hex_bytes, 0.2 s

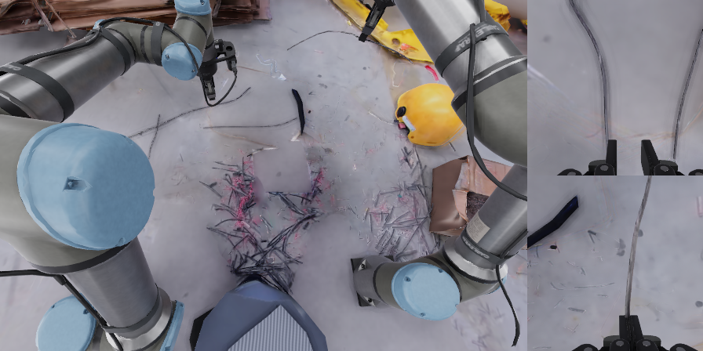R 350 507 647, 0 100 0, 44 0 90, 3. L -142 657 522, 0 100 0, 26 0 -96, 23. Camera 758, 6 94 32, 100 -6 0

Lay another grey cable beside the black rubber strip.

800800800800800800FFF7397728D77F57FE7BABBD
